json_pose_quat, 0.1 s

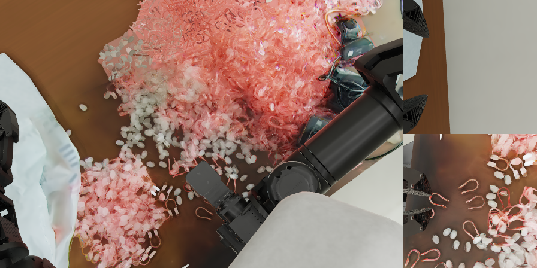R 165 -55 31, 0 0 -100, 13 -99 0, 20. L 590 218 268, 94 -16 -29, -16 -99 2, 92. Camera 186 20 1069, 17 -12 -98, -57 -82 0
{"right": {"position": [0.165, -0.055, 0.031], "rotation": [0.002, 0.998, 0.066, 0.000], "gripper": 0.020}, "left": {"position": [0.590, 0.218, 0.268], "rotation": [0.057, 0.800, -0.059, 0.594], "gripper": 0.092}}

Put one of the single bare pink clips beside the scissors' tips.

{"right": {"position": [0.170, -0.053, 0.033], "rotation": [0.002, 1.000, -0.013, 0.001], "gripper": 0.025}}
